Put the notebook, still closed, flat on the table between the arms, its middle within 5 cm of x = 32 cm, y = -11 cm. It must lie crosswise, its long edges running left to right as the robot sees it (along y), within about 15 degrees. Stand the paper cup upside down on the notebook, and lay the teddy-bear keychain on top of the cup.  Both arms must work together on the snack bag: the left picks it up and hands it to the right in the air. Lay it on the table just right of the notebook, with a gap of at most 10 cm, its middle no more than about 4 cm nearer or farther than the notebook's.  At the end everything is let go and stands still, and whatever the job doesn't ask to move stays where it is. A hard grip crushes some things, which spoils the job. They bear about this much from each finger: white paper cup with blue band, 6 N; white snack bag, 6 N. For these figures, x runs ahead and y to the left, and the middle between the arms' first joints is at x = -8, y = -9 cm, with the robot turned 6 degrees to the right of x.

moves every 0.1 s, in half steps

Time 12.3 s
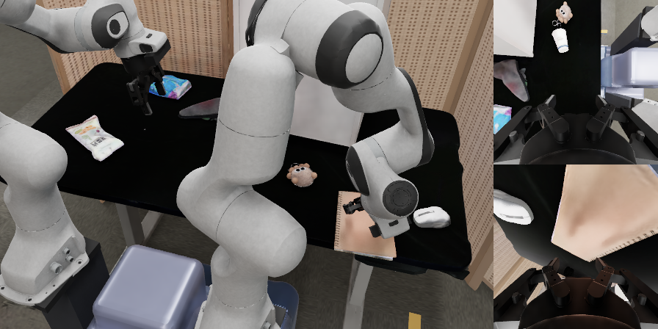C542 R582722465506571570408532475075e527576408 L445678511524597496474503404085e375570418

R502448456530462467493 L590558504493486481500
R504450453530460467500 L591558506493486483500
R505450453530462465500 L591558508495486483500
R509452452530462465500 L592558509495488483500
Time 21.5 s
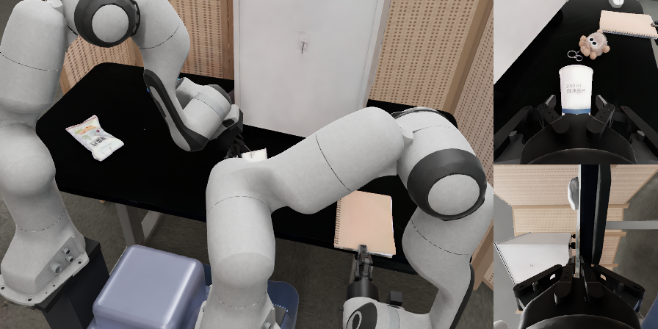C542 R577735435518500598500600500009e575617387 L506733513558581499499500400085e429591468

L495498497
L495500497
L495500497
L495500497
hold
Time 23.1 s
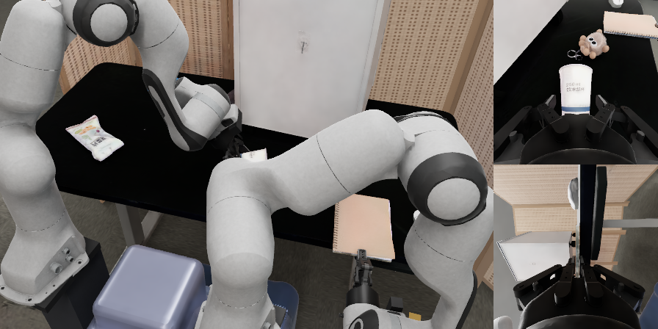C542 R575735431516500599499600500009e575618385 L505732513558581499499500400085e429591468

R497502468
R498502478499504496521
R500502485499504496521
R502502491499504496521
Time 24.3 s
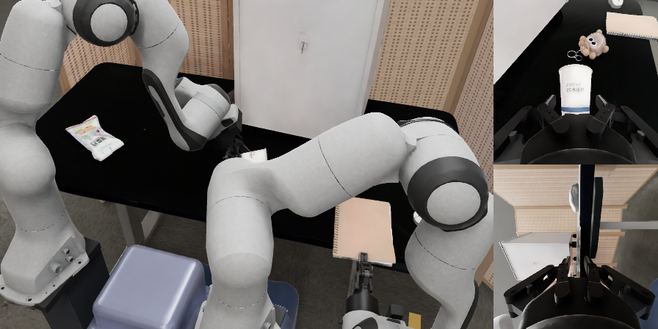C542 R575735427518500598500600500030e575618383 L506732513558581499499499400085e429591468

hold
R503500512
R505500517
R506500523
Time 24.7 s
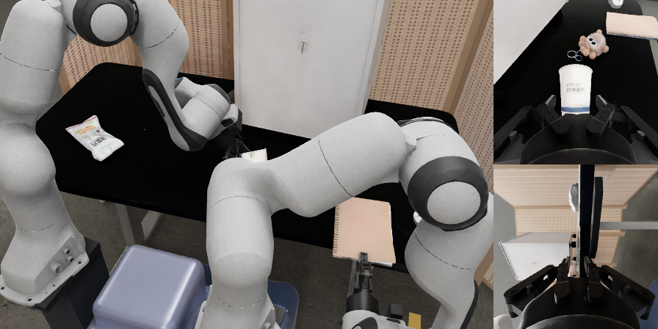C542 R575735428518500598500600500030e575618383 L506732513558581499499499400085e429591468

R506500527
R506500529
R506498529
R505500526
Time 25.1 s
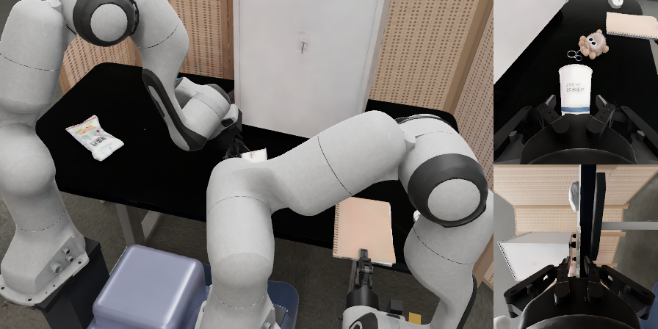C542 R576735431518500598500600500030e575618385 L506732513558581499499499400085e429591468

R505500517
R504500513
R503500510
R502500508
R502500508
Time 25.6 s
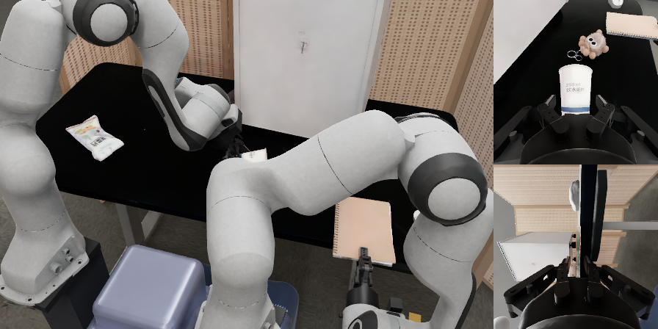C542 R576735432518499598501600501030e575618386 L506732513558581499499499400085e429591468

R502500508
R502500506
hold
hold
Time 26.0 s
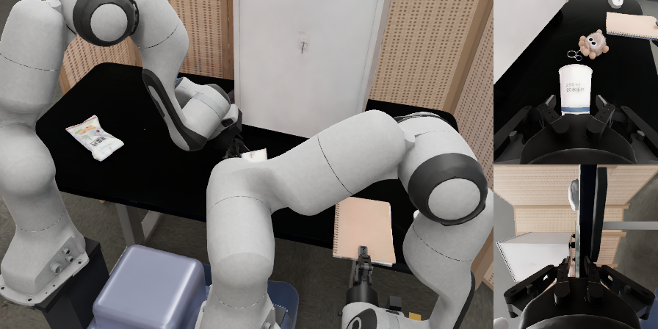C542 R576736433518500598500600500030e575618386 L506732513558581499499499400085e429591468

R501498498
R503496497
R504494499
R504494499
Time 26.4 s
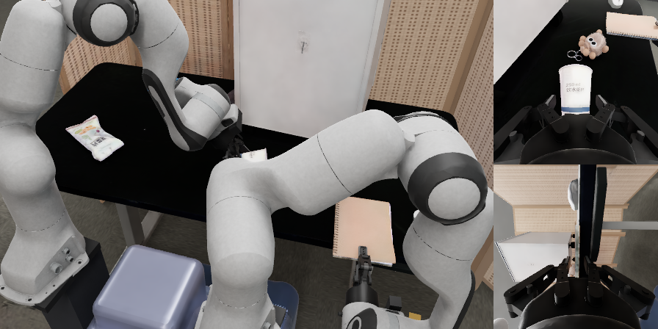C542 R576736433518500598500600500030e575618386 L506732513558581499499499400085e429591468

R504496499
hold
hold
hold
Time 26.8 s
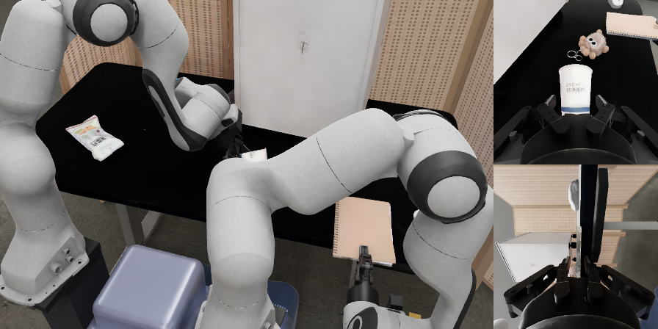C542 R576735433518500598500600500030e575617386 L506732513558581499499499400085e429591468

hold
hold
R499500498500500500470 L500500500500500500474
R499500498500500500470 L500500500500500500474
R499500498500500500473 L500500500500500500477
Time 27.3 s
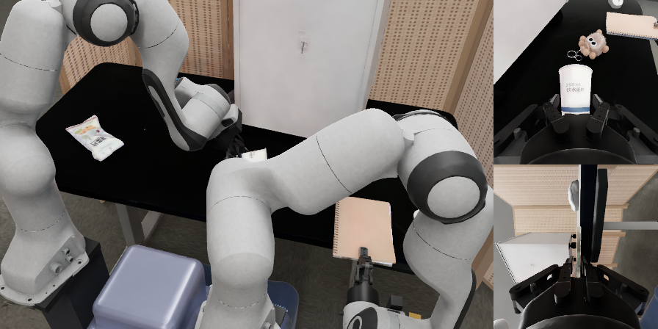C542 R576735433518501598500600500014e575617386 L506732513558581499499499400067e429591468

R500500500500500500482 L500500500500500500488
R498500501502500499490
R498500501502500499491
R500500500502500499491
R500500500502500499491
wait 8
L500500500500500500506
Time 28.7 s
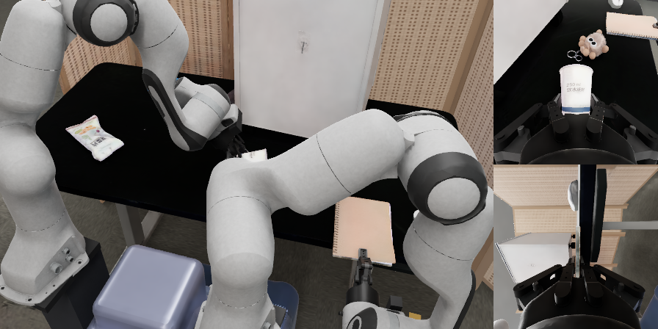C542 R576735432518500598499600500009e575618385 L506732513558581499499499400060e429591468

L500500500500500500506
hold
hold
hold
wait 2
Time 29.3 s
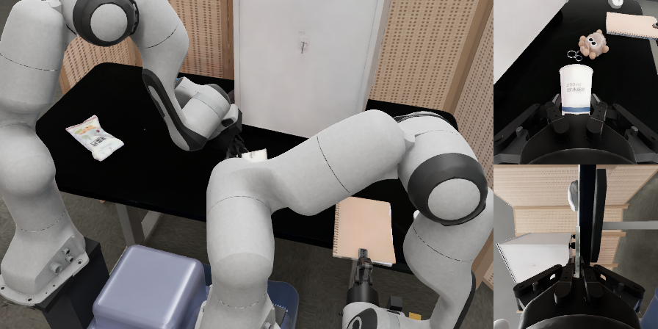C542 R576735432518500598499600500009e575618385 L506732513558581499499499400065e429591468

hold
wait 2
L500500500500500500493
L500500500500500500493
hold
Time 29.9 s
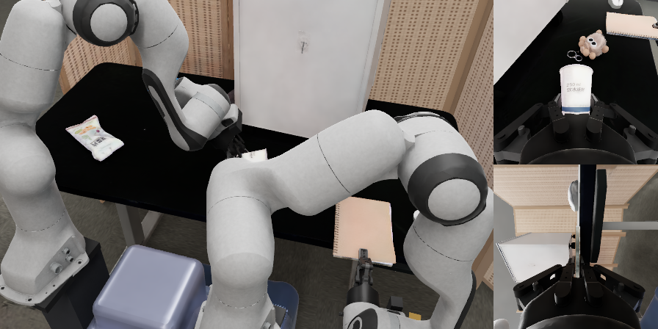C542 R577735432518500598500600500009e575618385 L506732513558581499499500400058e429591468

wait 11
R498480501 L498494501
R498462501 L496486501
R495432505498498501491 L485472504
R493406510498494499491 L473456506
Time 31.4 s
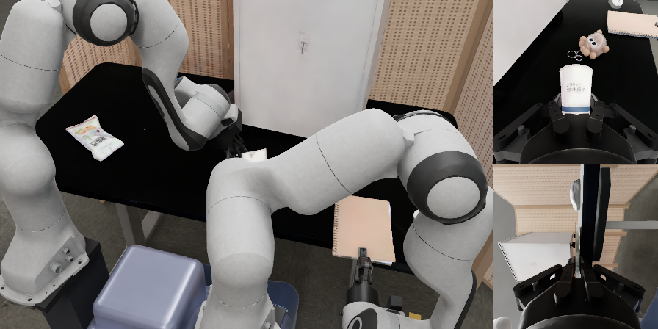C542 R576733432518499598500600501009e574615385 L505732514558581499499500400058e428590468

R492388515496492499491 L460444507500502500500
R486380525491484498491 L440438507499510498500
R481380535487476499491 L423438507499518498500
R472384541485468500491 L408442507498522499500
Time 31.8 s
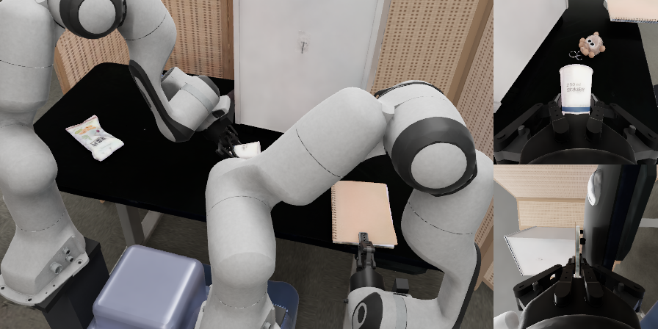C542 R574719434510499600504600501009e566602387 L499726516558581496493501400058e423586467

R479414535486476502491 L428454502498516501500
R475418536485476500491 L427464500498520501500
R469420538484476500491 L427472498498524501500
R461414540484472500491 L418478498498530501500
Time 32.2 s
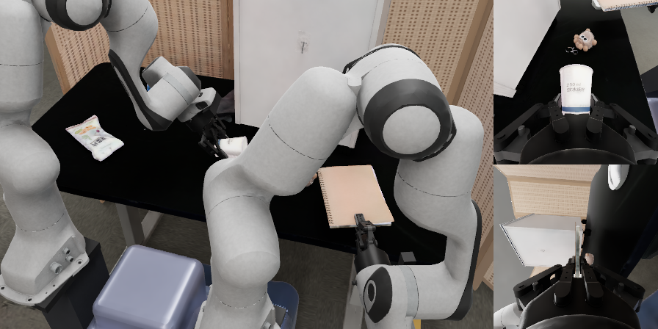C542 R570708439495503600506600497009e554589389 L488723518558581489482500402058e416582466

R453412548483470499491 L412480504498532501500
R449412554482468497491 L411482508500534500500
R443418557482468497491 L417484507500536500500
R434432562482470497491 L423486505502538499500
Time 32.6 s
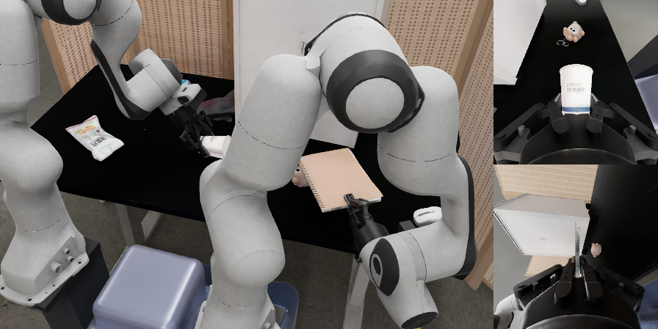C542 R563697445478508597509599494009e540579391 L476722520555581479466499406058e411581467

R427446566482470497491 L428486504502538499500
R422456570482470497491 L431488505502538499500
R418470571482468495491 L435486506502538499500
R418480571482468495491 L439486511501538498500
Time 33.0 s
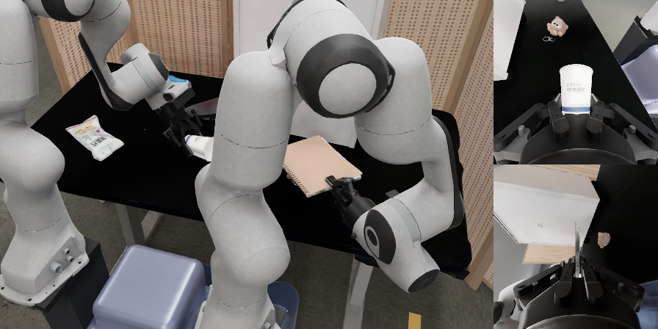C542 R552692454461514591514599491009e529574392 L465722520550581469449499414058e408580469

R418488569482470495491 L442486514501536498500
R419494566482470495491 L445488518501536498500
R419498566482470495491 L445492518502538499500
R421502566484470494491 L445494520502538499500
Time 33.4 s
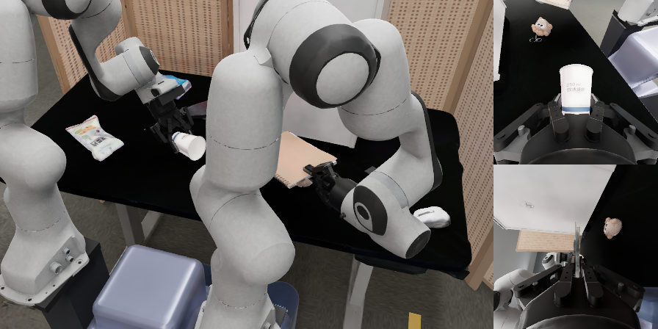C542 R540692463446520582519598489009e523572394 L456720521545580461435499424058e405580471

R445500549486482496491 L463498517502528499500
R448500552486482496491 L464502519502528499500
R449502556486482494491 L461504517502530501500
R442502566484478494491 L455504519501536502500
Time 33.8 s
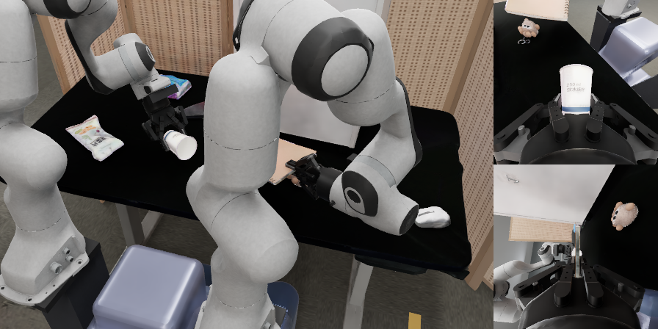C542 R529694469436524573523597488009e521572397 L450720522539581456425500433058e404581472

R458500557486484496491 L466502518501528502500
R453498563486482494491 L464502520500528500500
R452500565486482494491 L460502522500530500500
R443504572486478494491 L454502521500534500500
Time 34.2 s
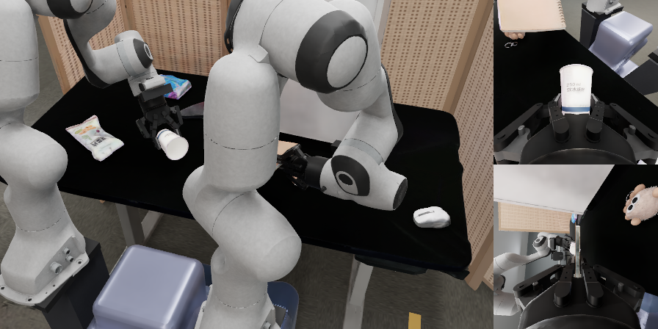C542 R521694475427529562527595487009e519572400 L445720523533580451417500444058e404582474

R457502562488486495491 L464502520501526502500
R452504565488484495491 L464502520502528501500
R449510568486482494491 L462502519502532501500
R440512575486478494491 L456502521500536500500
